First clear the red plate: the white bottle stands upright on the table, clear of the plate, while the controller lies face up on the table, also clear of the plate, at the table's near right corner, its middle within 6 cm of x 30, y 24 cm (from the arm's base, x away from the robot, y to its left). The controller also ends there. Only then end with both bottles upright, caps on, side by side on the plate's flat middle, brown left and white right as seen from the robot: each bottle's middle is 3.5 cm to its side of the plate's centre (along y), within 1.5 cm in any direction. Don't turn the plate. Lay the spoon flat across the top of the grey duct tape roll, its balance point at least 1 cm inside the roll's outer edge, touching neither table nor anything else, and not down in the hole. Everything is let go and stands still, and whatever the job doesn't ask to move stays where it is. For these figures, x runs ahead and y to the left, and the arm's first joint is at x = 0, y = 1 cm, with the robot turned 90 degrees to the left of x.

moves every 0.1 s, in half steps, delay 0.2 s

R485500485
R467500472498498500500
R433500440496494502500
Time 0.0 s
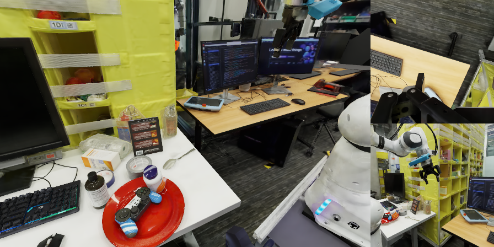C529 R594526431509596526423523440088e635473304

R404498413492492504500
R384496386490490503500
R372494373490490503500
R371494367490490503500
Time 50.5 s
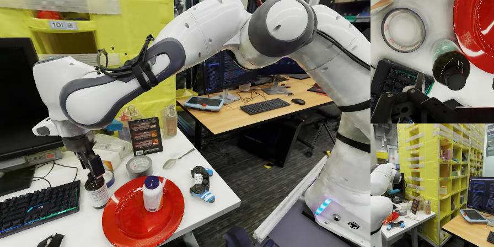C529 R427607346501600499576499435088e542508357

R488540501
R488524499
R488512499
R488508499
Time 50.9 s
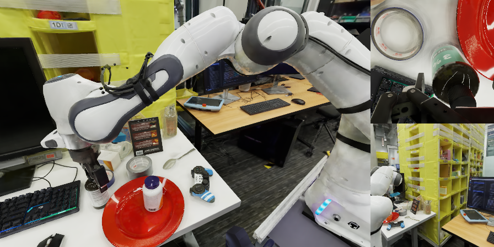C529 R428614346501600498576498435088e541511358

R488508499
R488508499
R488508499
R488508499
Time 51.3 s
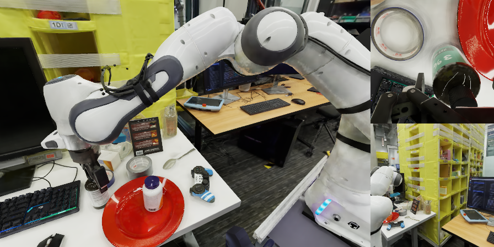C529 R428614346500600499576499435088e541512357

R490506499
R492504500
R496500502
hold
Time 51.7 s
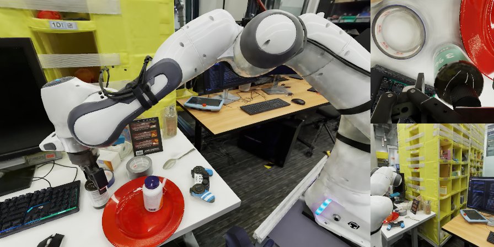C529 R426615346500600500576500435088e540513357

hold
R504498500
R506498500
R506500498
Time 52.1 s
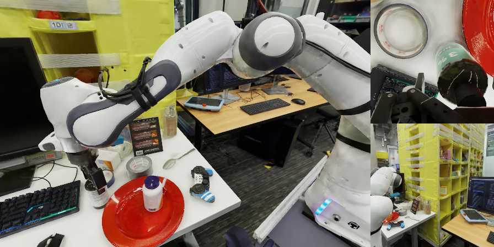C529 R425615346499600500575501434088e540514357

R506500500
R506500500
R506500498
R504500498
R504498498
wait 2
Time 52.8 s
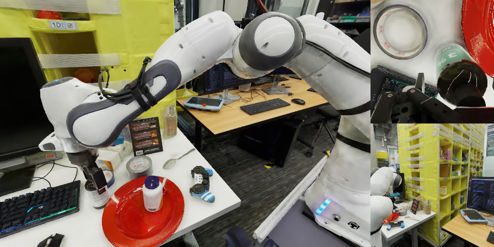C529 R426615346500600500575500434088e540514357

R502498498500500500460
R502498498500500500460
R502498498500500500460
R502498500500500500460
R502498500500500500460
